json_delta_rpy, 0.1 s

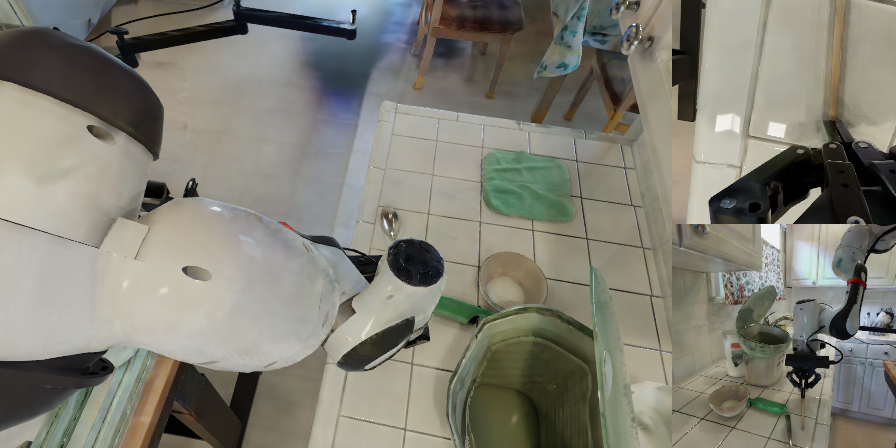R 475 63 15, -1 4 -100, 99 16 0, 4. Camera 427 -226 831, -9 55 -83, 99 16 0

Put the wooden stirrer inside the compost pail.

{"arm": {"position": {"x": -0.5, "y": 1.0, "z": 13.9}, "grip": 0.00}}
